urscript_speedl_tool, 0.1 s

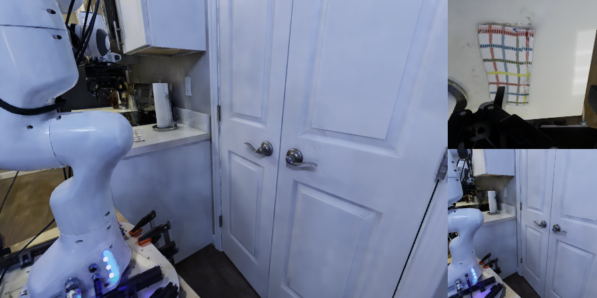R -536 100 956, -15 94 32, -88 2 -47, 88. Camera 330, 0 34 94, 100 1 0

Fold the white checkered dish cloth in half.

speedl(in_tool([0.000, 0.000, 0.000, 0.00, 0.00, 0.00]), a=5)
rq_move(0)
